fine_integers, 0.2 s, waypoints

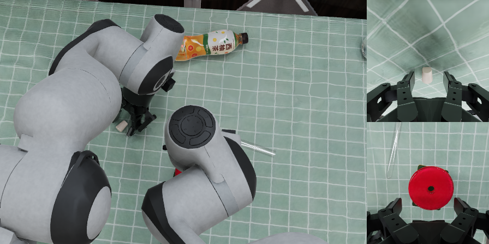R 385 23 161, 1 -2 -100, -100 -3 -1, 85. L 500 210 24, -47 34 -82, -58 -81 0, 47. Camera 217 26 1088, 27 3 -96, 11 -99 0
38496,2318,16120,22463,-21790,338,8486,49963,21027,2391,-26939,8626,8562,4682

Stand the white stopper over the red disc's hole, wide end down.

37744,-2143,17610,22520,-21680,112,8500,50495,21000,2406,-26981,8592,8553,4679
